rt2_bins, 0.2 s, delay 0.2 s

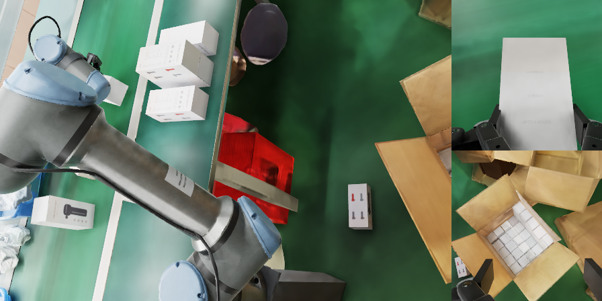R 368 -309 1148, 46 0 -89, 2 -100 1, 88. L 381 914 835, 1 53 -85, 100 -2 0, 68. Camera 205 -175 1584, 10 57 -81, 34 -79 -51

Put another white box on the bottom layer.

0 128 128 128 128 128 128 0 136 79 173 125 129 143 58
